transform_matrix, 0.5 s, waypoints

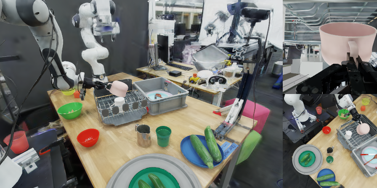R 564 390 168, 91 -21 -35, 23 97 0, 7. Camera 241 -523 534, 50 75 -43, 82 -58 -5
matrix: -0.345 0.225 0.911 0.564 0.076 0.974 -0.212 0.390 -0.935 -0.004 -0.353 0.168; gripper: 0.007

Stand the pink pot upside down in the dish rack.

matrix: -0.491 0.219 0.843 0.556 0.111 0.976 -0.189 0.398 -0.864 0.001 -0.504 0.123; gripper: 0.000
